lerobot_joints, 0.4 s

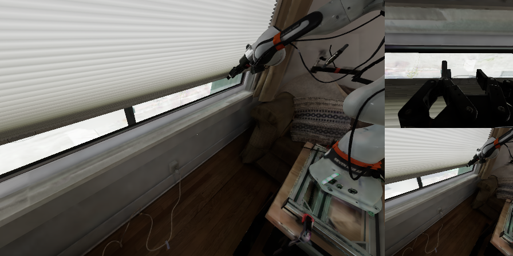R joints -63 22 48 -122 -10 170 -15, 683 -171 531, 58 4 -82, -4 100 2, 51. Camera 161 691 813, 56 -57 -60, -68 -73 6
{"j1.pos": -63.4, "j2.pos": 22.3, "j3.pos": 48.2, "j4.pos": -121.8, "j5.pos": -10.3, "j6.pos": 169.8, "j7.pos": -15.2, "grip.pos": 57}

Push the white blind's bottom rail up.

{"j1.pos": -66.3, "j2.pos": 18.4, "j3.pos": 51.0, "j4.pos": -123.7, "j5.pos": -8.4, "j6.pos": 169.6, "j7.pos": -14.9, "grip.pos": 85}
